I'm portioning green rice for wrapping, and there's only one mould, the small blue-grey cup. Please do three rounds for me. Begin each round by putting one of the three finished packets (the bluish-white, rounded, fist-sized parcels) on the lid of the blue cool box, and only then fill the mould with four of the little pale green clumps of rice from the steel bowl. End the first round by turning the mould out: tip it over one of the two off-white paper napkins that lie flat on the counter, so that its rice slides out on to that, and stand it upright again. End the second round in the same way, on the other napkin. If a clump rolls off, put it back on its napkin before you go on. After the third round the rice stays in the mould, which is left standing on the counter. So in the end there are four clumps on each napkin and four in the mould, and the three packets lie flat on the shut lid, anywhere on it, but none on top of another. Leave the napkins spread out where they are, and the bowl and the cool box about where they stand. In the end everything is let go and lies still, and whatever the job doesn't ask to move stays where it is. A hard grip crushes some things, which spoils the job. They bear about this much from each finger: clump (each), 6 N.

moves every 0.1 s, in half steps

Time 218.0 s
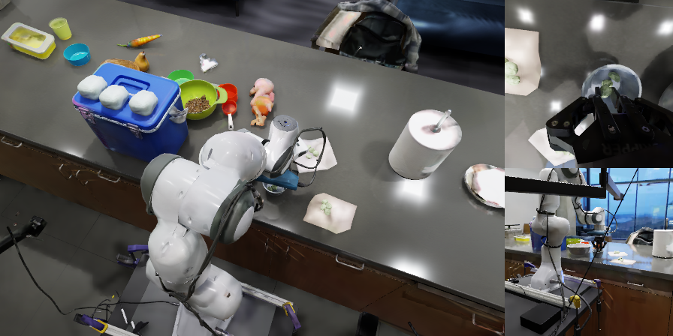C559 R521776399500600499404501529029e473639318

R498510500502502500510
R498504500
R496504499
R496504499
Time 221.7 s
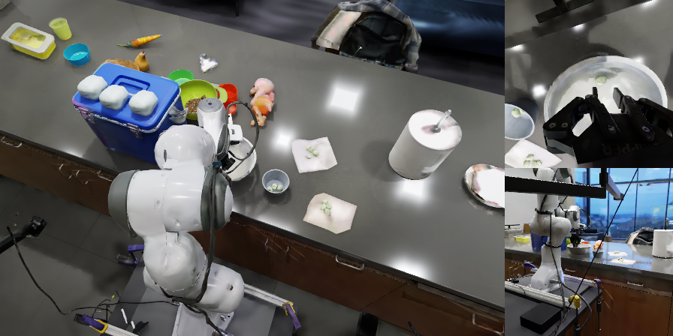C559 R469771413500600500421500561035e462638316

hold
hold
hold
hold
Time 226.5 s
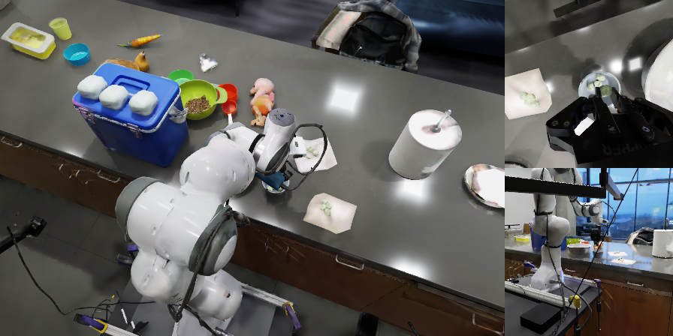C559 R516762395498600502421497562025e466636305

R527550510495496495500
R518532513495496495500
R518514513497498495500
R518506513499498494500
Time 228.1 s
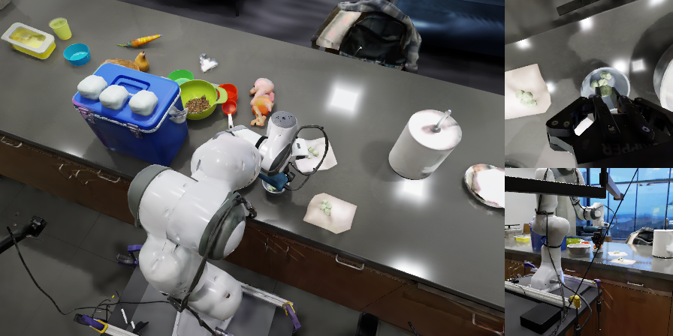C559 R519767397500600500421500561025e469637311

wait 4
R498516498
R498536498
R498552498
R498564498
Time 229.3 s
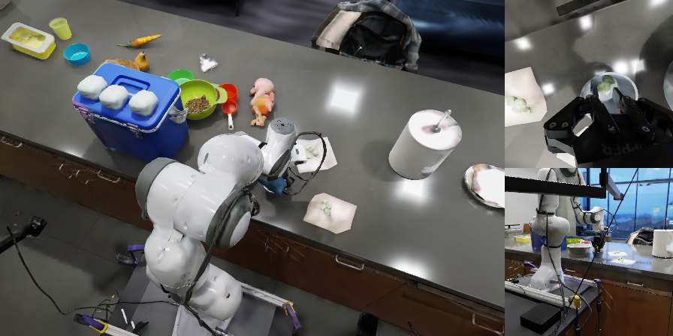C559 R519775397500600499421500561033e472638316

R500508502
R500508502
R500508502
R498508500
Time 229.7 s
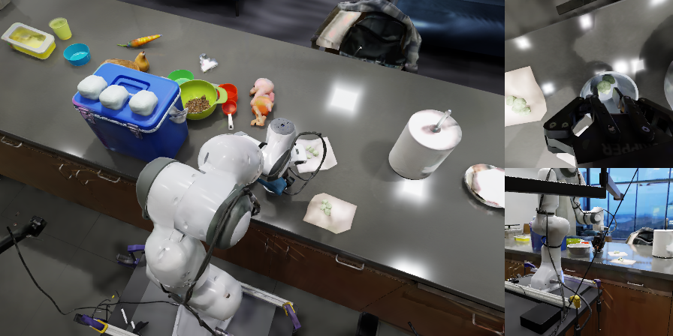C559 R519775397500600500421500561033e472638316

R498506500
R498504500
R498488500
R498474500
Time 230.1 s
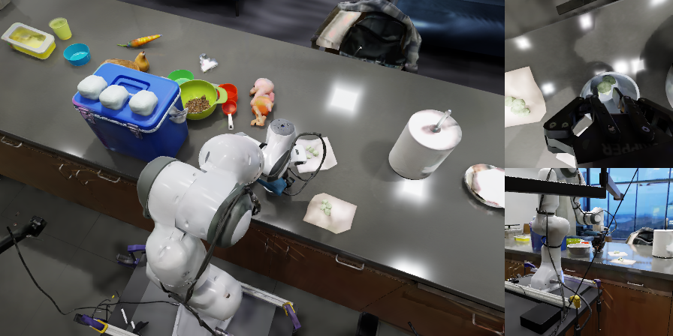C559 R519776397500600500421500561033e472638316

R496434497
R496396497
R487356482
R479332468
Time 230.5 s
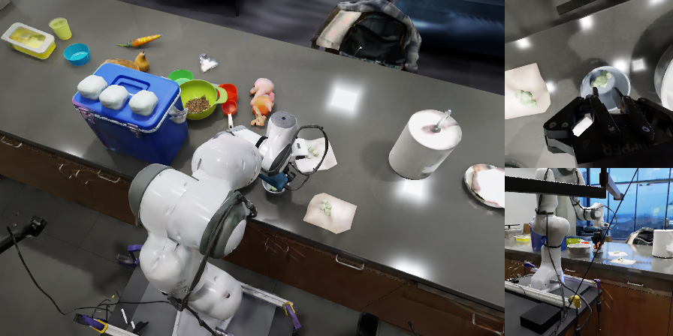C559 R519765397500600500421500561033e469637309

R475340457
R473356453
R477394458
R482426465
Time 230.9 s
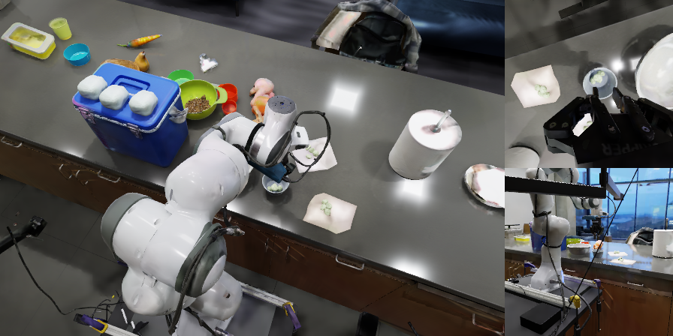C559 R516746393500600502421499561033e461636295

R488458474
R491478480
R492488485
R494490485
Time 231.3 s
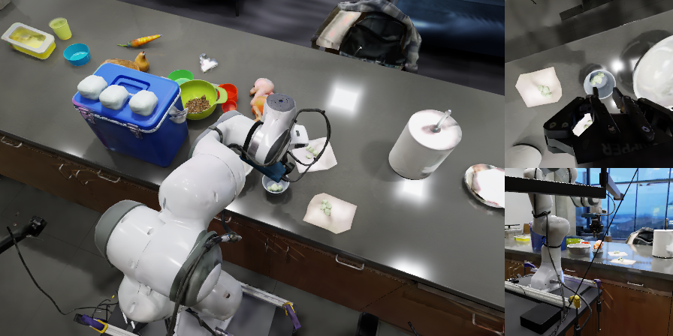C559 R516743391500600501421500561033e460636292

R496490489
R497488493
R500490498
R500492500
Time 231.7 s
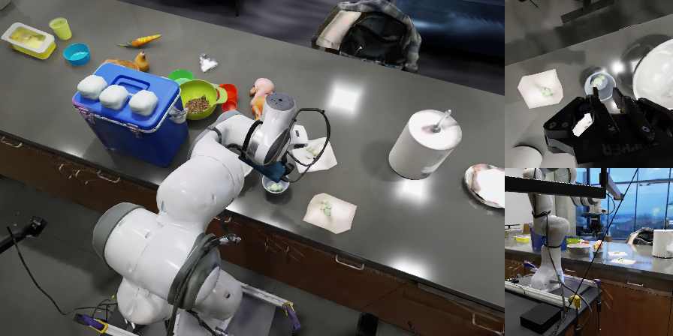C559 R515742390500600500421500561033e459636291

R502496502
hold
hold
hold
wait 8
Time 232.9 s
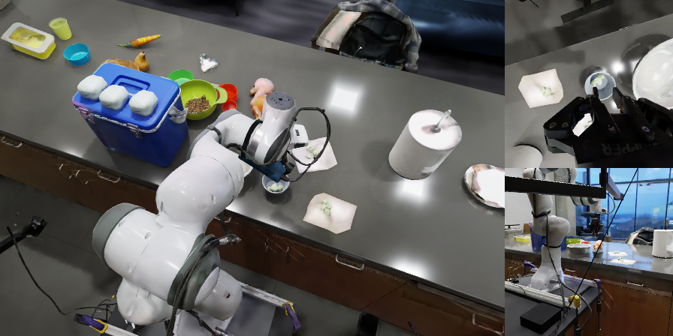C559 R515741390500600500421500561033e459636291

hold
hold
hold
hold
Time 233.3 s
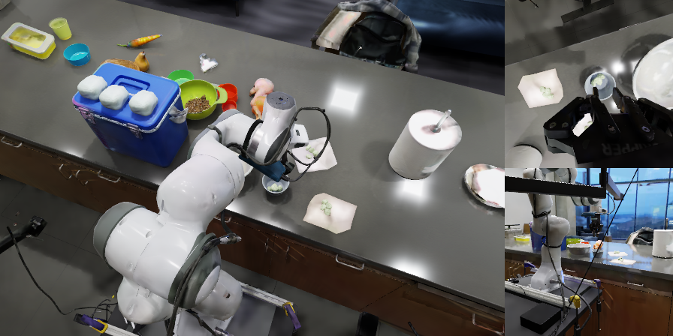C559 R515742390500600500421500561033e459636292

hold
hold
hold
hold
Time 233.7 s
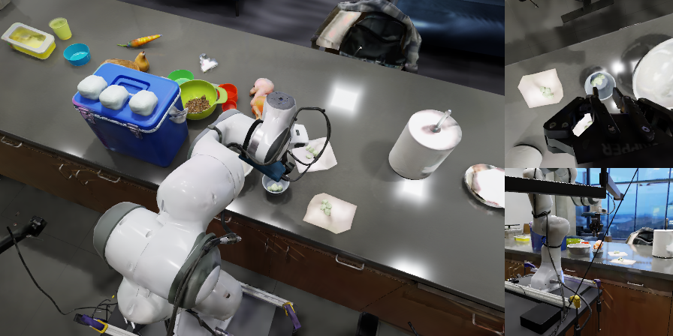C559 R515742390500600500421500561033e459636292

done
